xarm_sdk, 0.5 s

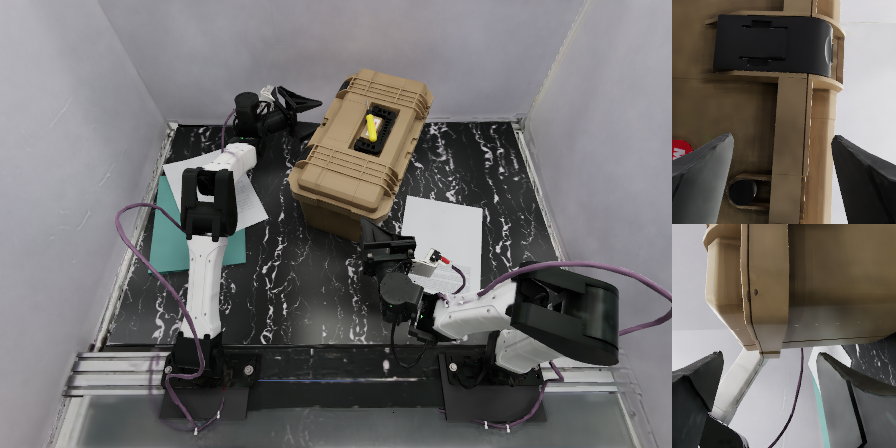R 254 -36 170, 100 6 -4, -4 -3 -100, 70. L 623 84 166, 56 -83 -6, 5 -4 100, 72. Camera -121 24 846, 51 1 -86, -1 -100 -2
right.set_servo_cartesian([253.9, -36.0, 169.6, -92.4, -1.5, -86.6])
right.set_gripper_position(648)
left.set_servo_cartesian([622.7, 83.9, 165.9, 93.2, 1.0, 34.1])
left.set_gripper_position(662)

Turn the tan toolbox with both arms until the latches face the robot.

right.set_servo_cartesian([292.5, -33.9, 171.8, -92.8, -1.0, -86.5])
right.set_gripper_position(656)
left.set_servo_cartesian([629.1, 53.6, 166.5, 93.5, 1.3, 34.2])
left.set_gripper_position(661)
